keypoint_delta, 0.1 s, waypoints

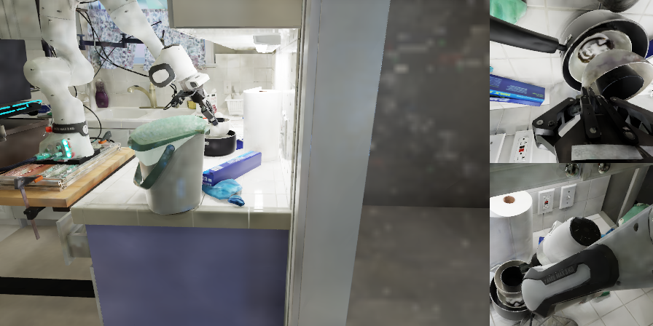R -126 247 1279, 47 88 13, -2 -14 99, 3. Camera 396, 0 32 95, 100 0 0

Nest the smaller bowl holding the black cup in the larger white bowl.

R492555496499500503499501494
